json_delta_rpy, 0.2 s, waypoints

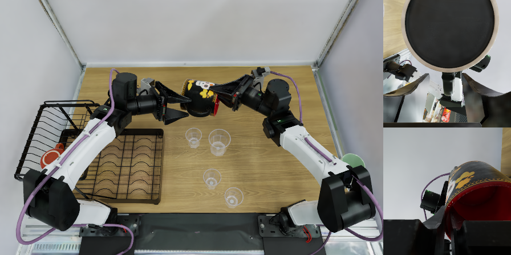R 341 -50 336, 58 82 0, -4 2 -100, 6. L 297 40 307, 36 -88 -32, 40 -17 90, 47. Camera -169 1 969, 51 2 -86, 1 -100 -2

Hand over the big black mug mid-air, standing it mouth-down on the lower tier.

{"right": {"grip": 0.00}, "left": {"position": {"x": 1.4, "y": -31.4, "z": 0.8}, "rotation": {"roll": -1.0, "pitch": -0.4, "yaw": 1.5}, "grip": 0.55}}
